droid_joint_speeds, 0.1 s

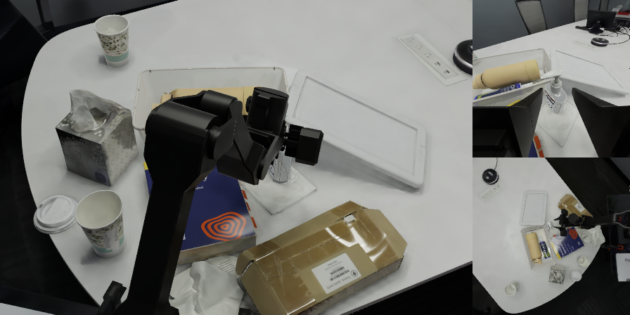R joints -13 125 60 35 -6 -4, 524 -100 172, 86 -8 -51, -9 -100 0, 46. Camera -247 -179 922, 67 14 -73, 20 -98 0

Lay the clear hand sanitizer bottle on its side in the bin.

[0.00, 0.21, 0.14, 0.08, 0.00, 0.00, 0.47]
